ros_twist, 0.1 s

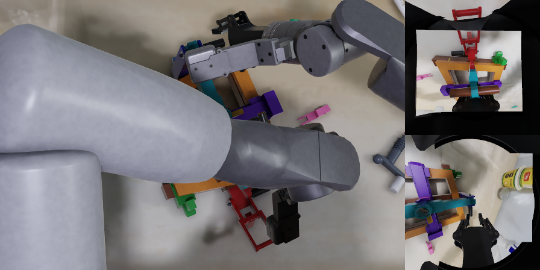R 512 40 148, 37 36 -86, 79 36 49, 28. L 340 7 93, 23 10 -97, -39 92 0, 22. Camera 178 198 848, 24 -18 -96, 1 -98 18

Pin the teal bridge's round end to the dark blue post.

right_twist: {linear: {x: 0.000, y: 0.000, z: 0.000}, angular: {x: 0.00, y: 0.00, z: 0.00}}
right_gripper: {position: 0.029}
left_twist: {linear: {x: 0.000, y: 0.000, z: 0.000}, angular: {x: 0.00, y: 0.00, z: 0.00}}
left_gripper: {position: 0.010}
